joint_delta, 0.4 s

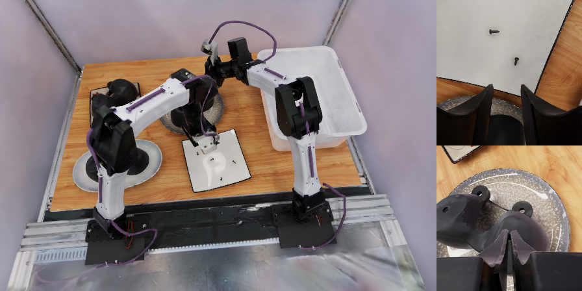R joints 20 127 100 -6 -48 -16, 496 -3 133, 28 88 -38, 92 -35 -16, 6. L joints -44 119 106 -85 20 111, 252 19 110, -34 -16 -93, -43 90 0, 29. Camera -166 -18 847, 47 -3 -88, -8 -100 -1

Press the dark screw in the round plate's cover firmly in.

R497501499505499500494 L451467402599402437501
